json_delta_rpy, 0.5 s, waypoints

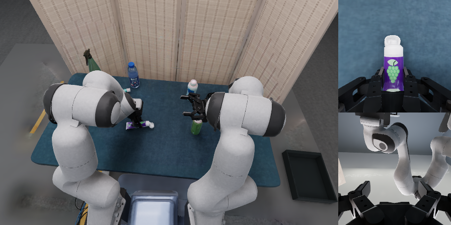R 397 -101 324, -16 95 26, -99 -14 -7, 85. L 442 137 47, -4 -37 -93, -100 -4 6, 29. Camera -179 -48 1108, 56 1 -83, 6 -100 2

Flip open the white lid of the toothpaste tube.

{"right": {"position": {"x": 0.1, "y": -0.1, "z": -0.2}, "grip": 0.99}, "left": {"position": {"x": 0.8, "y": -1.6, "z": -10.8}, "rotation": {"roll": 0.0, "pitch": -0.3, "yaw": 0.2}, "grip": 0.00}}
